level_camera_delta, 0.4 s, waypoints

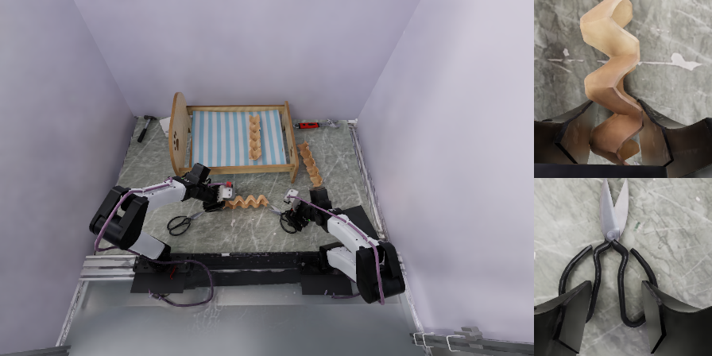R 164 956 379, -61 72 33, 47 0 88, 54. L -129 945 426, 67 74 7, 4 6 -100, 43. Camera 974, 5 86 51, 100 -6 0

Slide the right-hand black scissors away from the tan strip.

R499499500500500501464 L500504499500500500498
